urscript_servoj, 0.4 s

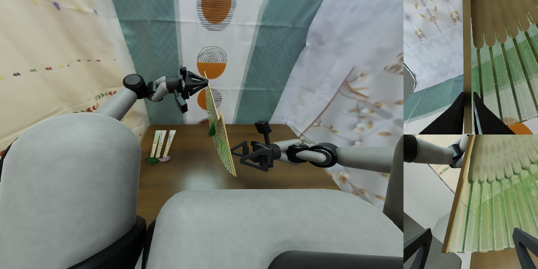R joints -52 89 -86 -128 74 -7 -65, 275 -62 214, -12 99 1, 79 10 -61, 89. L joints -30 49 -13 -113 -46 -58 4, 485 44 370, 12 -99 1, 39 4 -92, 9. Torso joints 552. Base. Camera 63 58 533, 70 0 -72, -1 -100 0
servoj([-0.9133, 1.5478, -1.5056, -2.2283, 1.2961, -0.1248, -1.1416]) # right
rq_move(2) # right
servoj([-0.5179, 0.8606, -0.2216, -1.9724, -0.7948, -1.0209, 0.0773]) # left
rq_move(228) # left
set_torso([0.552])
set_base([0.000, 0.000, 0.0000])

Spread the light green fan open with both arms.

servoj([-0.9131, 1.5521, -1.5056, -2.2268, 1.2950, -0.1123, -1.1464]) # right
rq_move(115) # right
rq_move(255) # left
set_base([0.000, 0.000, -0.0002])
